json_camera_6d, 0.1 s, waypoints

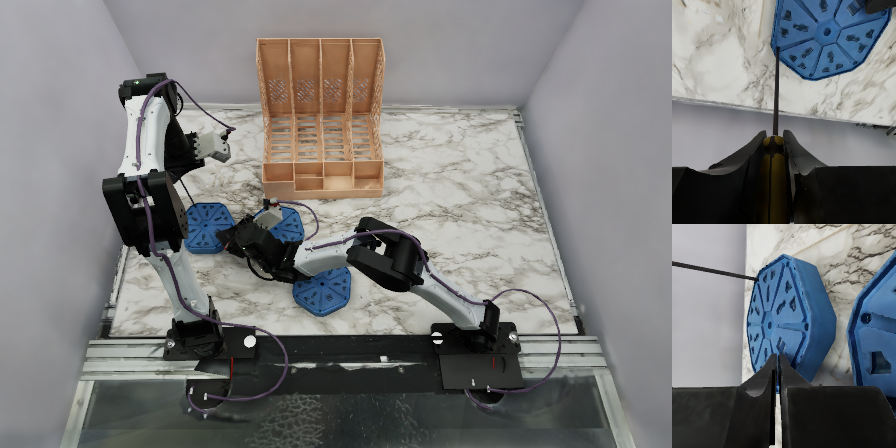R -284 26 1029, -64 -47 61, 49 36 79, 0. L -378 -113 958, 1 48 88, 23 85 -47, 17. Camera 967, 3 -48 -88
{"right": {"position": [-0.284, 0.026, 1.029], "rotation": [0.593, -0.805, 0.006, 0.486, 0.364, 0.794], "gripper": 0.000}, "left": {"position": [-0.378, -0.113, 0.958], "rotation": [0.974, -0.205, 0.097, 0.227, 0.854, -0.469], "gripper": 0.017}}

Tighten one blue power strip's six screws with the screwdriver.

{"right": {"position": [-0.281, 0.030, 1.035], "rotation": [0.578, -0.816, -0.010, 0.513, 0.354, 0.782], "gripper": 0.000}, "left": {"position": [-0.382, -0.110, 0.951], "rotation": [0.955, 0.248, -0.164, -0.297, 0.823, -0.485], "gripper": 0.000}}
